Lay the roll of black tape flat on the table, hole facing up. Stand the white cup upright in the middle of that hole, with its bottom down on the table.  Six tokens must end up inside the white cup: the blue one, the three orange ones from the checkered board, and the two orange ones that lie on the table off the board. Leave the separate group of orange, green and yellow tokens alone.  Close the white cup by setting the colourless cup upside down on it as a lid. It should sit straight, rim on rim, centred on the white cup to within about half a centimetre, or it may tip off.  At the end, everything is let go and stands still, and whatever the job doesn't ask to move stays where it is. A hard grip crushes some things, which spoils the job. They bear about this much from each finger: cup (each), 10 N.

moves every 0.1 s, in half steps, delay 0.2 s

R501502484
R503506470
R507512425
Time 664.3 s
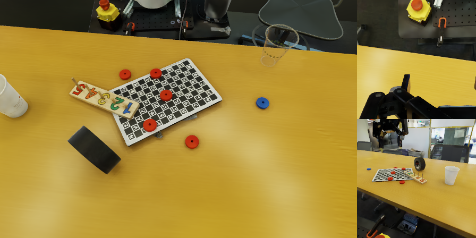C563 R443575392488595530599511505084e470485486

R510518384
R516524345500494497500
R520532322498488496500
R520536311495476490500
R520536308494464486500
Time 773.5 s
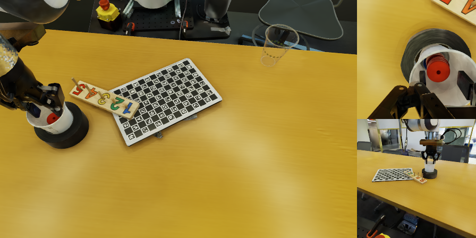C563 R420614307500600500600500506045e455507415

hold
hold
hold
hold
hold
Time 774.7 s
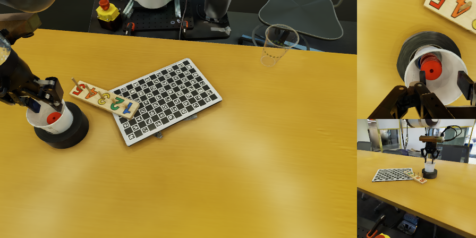C563 R425606309507600505600493501048e456505417

R652470587530556468527
R655490595531558469518
R655500601533558468509
R655504603533558468500
R655504606534560469500
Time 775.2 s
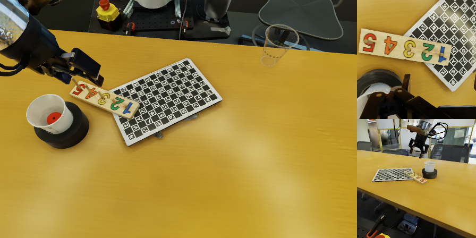C563 R454599321535592516591471469084e459500422

R653506609534560469500
R653508609536560470500
R650512609536560470500
R650516606534560472500
R647522604533560473500
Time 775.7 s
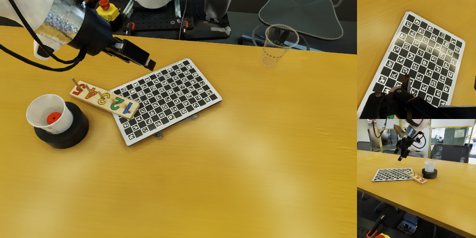C563 R485599337563575519566461436084e462495430

R645528602534562475500
R642532602536562476500
R640534603536560476500
R634538600537558477500
R628540597537558477500
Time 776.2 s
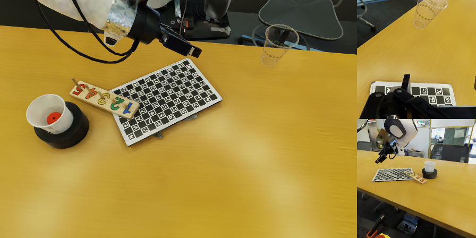C563 R516602351585552508530463412084e467490438

R618542593537554480500
R611544589536552482500
R602546584532548483500
R595550580529544483500
R585556573528540485500
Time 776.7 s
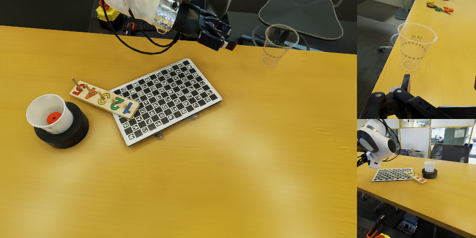C563 R544606364594532487493480402084e473488442

R579564565528536485500
R557570550524530489500
R541572538521522492500
R518556525517514497500
R502540518513508498500
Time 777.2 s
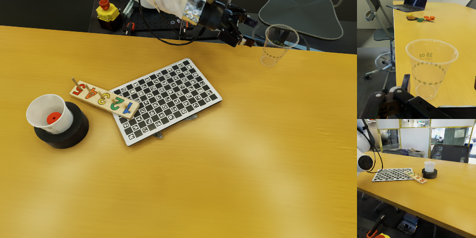C563 R560613372593523470470495405084e478490440

R496526513508502500500
R496518513506500503500
R495516512506500503500
R493516513506500503500
R493516513506500503500
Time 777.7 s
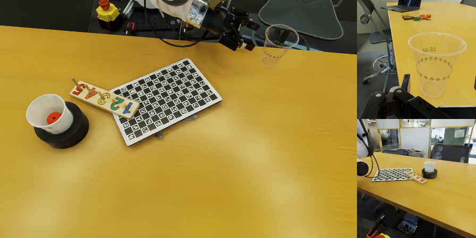C563 R561616373592522468467498406084e479492435

R495514512506500503500
R496510510
R497506509
R499502504
hold
hold
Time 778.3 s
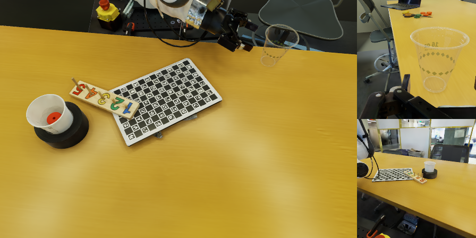C563 R561618374592523468467500406084e479492435

hold
hold
hold
R500496500
R500496500
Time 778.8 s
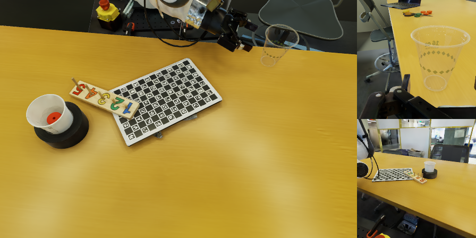C563 R560619375592524468467500406084e480492435

R500496500
R507496496
R512498492
R529504483
R543508474
R554512468
R558520467
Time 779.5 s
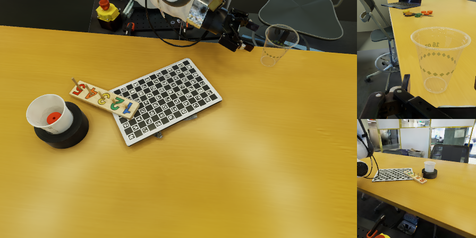C563 R562618373592524468467499405084e480492435

R557524471
R553528473
R550530476
R547528476
R545528479
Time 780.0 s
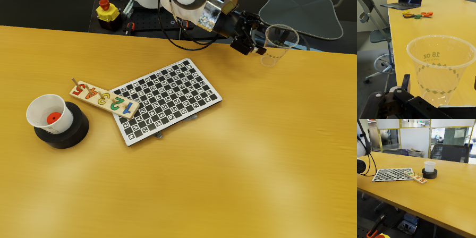C563 R570618370592524469468499405084e483494432

R543526480
R536524485
R528524488
R519522491
R512520490
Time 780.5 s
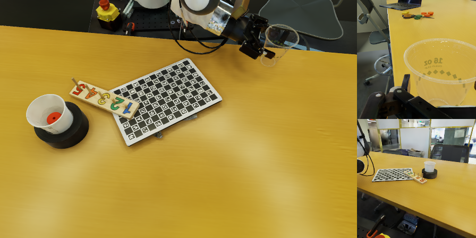C563 R577619368592524469468501405084e485496429

R508520491
R508518491
R507518493
R507516493
R505514494
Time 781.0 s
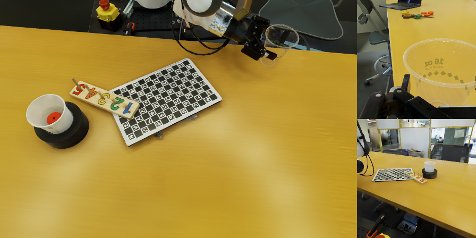C563 R578620367592524469467501405084e485497427

R501508496
R498502496
R496496496
R496494499
R497494500
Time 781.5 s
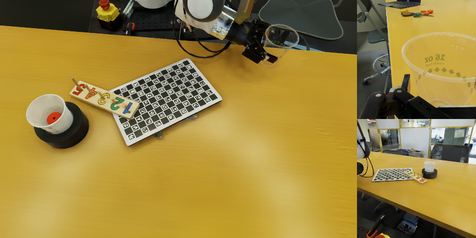C563 R579622366592524468467500406084e486499425

R499496504
R499496504
R499496504
R497496503
R497496503
R497496503
R497496503
R497496503
R497496503
R497496503
R497498503
R499498504
hold
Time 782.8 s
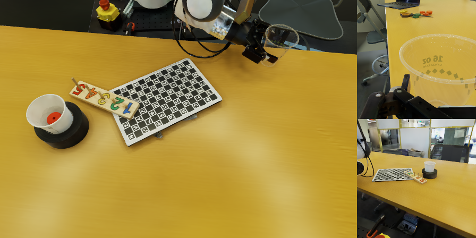C563 R579622366592524468467500406084e485499425

hold
hold
hold
hold
R500500500500500500487
R500500500500500500487
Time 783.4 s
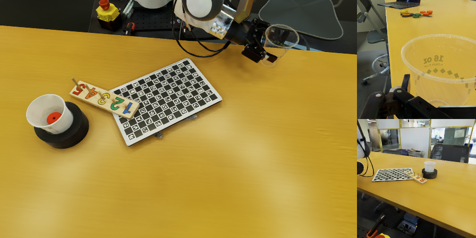C563 R579622367592524468467500406084e485498425

R500500500500500500491
hold
hold
hold
hold
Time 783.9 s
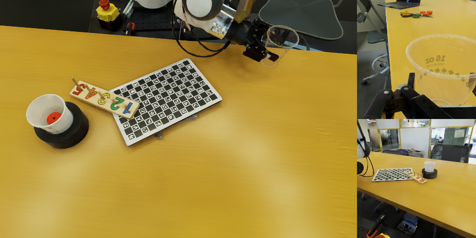C563 R578621367592524468467500406072e485497427

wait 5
R501490499
R501476499
R486444492490498502500
R468412487480496504500
R430396476459492509500
R393392466441490513500
R364398458428488515500
R354404457421488514500
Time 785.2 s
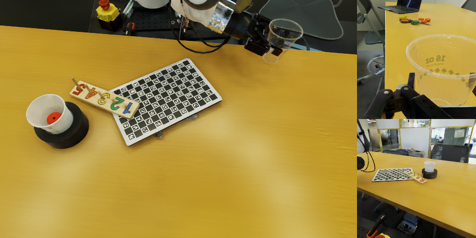C563 R575612363592522467469488406072e483494433

R354414460418488514500
R359420461418488514500
R361424461419490517500
R364426458419490517500
R364428458417492519500
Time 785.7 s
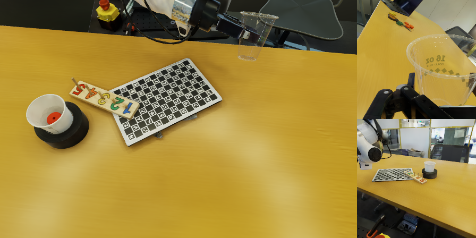C563 R546594351592514463478439424072e474487445

R364430455417492519500
R362434451419494520500
R362436446417494521500
R361440441417496521500
R359444440417496521500
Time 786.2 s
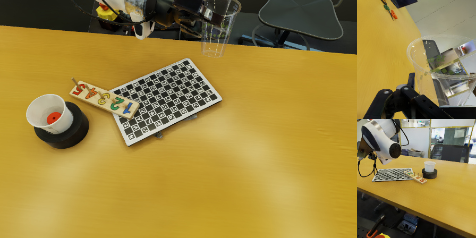C563 R519581343591506459489408462072e468486448

R359454437419496523500
R358464436420498524500
R356472432420500524500
R355478430419500526500
R352484430419500526500
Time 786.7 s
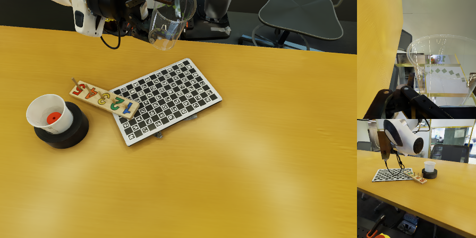C563 R493568333590498456503401511072e461488445

R350490429420500527500
R347496429420502527500
R347502429420504527500
R346514431420504530500
R346522431420506530500
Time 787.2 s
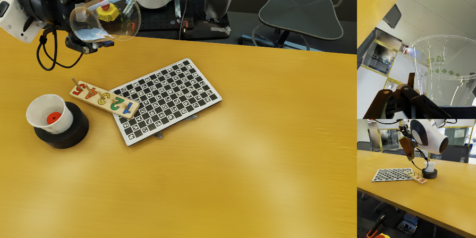C563 R466561321588490453520419555072e452494435

R346538431420508530500
R346552431420508530500
R357580433419510528500
R368604437417512527500
R399634450422512525500
